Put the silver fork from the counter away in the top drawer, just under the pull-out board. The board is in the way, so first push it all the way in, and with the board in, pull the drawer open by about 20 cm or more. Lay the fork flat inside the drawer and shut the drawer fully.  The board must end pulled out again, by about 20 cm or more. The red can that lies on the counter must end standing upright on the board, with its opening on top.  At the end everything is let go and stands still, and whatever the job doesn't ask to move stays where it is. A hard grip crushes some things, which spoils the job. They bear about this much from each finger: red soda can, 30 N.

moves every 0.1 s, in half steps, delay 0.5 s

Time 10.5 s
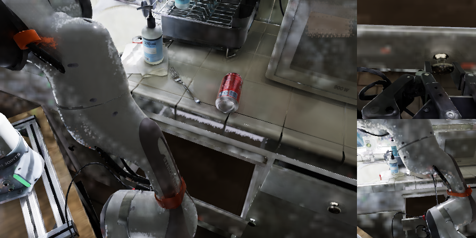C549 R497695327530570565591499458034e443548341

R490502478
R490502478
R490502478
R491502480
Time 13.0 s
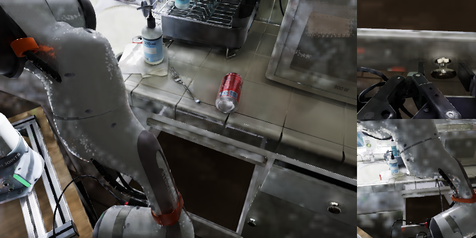C549 R493696320526571565592502461051e444549339

R491328637477476488500
R485340645477472488500
R481348643480470489500
R482356640480470489500
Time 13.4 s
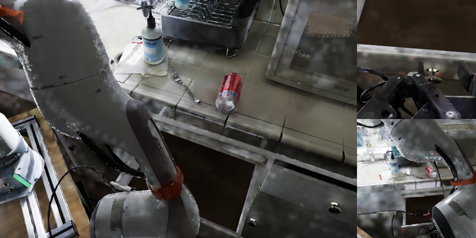C549 R495680320522574563594501466051e435539343

R484368641480468489500
R486380644479466491500
R490402651480462493500
R494422654479458496500
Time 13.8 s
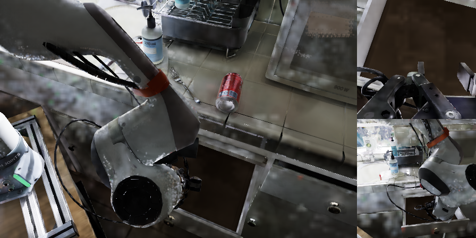C549 R499657338515583554598495482051e414523349

R502446656478456499500
R509464654478454501500
R510484649479456508500
R515502637481458511500
